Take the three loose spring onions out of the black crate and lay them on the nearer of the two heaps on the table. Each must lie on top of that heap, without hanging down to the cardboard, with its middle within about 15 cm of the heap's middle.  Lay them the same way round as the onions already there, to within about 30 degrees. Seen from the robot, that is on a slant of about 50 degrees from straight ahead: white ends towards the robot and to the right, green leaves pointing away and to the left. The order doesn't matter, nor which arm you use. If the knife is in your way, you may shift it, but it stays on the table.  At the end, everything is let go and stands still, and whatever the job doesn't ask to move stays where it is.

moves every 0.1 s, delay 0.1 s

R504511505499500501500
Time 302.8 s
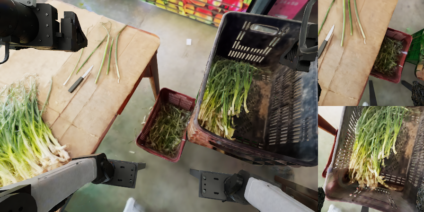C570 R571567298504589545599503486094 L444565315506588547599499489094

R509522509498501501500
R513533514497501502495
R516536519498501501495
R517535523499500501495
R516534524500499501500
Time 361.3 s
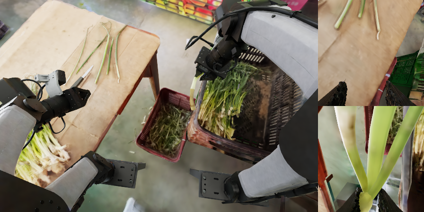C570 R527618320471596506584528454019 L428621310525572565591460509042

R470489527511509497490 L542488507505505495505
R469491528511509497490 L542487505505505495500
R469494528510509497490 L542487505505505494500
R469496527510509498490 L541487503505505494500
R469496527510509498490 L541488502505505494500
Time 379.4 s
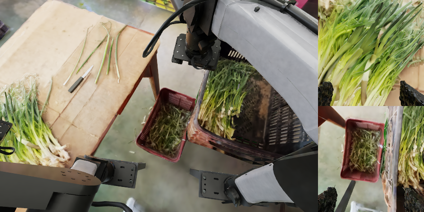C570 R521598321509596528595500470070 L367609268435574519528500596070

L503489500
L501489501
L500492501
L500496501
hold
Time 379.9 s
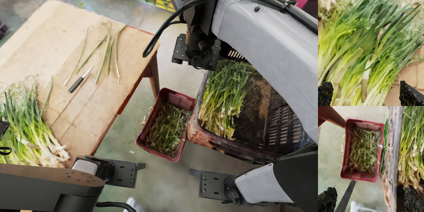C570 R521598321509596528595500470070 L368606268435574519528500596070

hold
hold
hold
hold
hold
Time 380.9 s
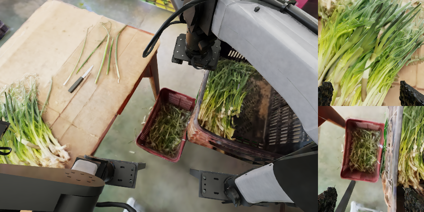C570 R521598321509596528595500470070 L368606268435574519528500596070

hold
hold
hold
hold
hold
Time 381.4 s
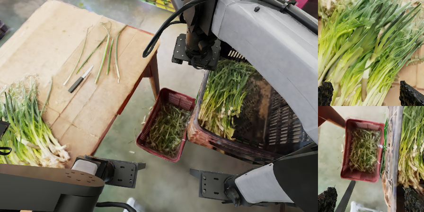C570 R521598321509596528595500470070 L368606268435574519528500596070

done
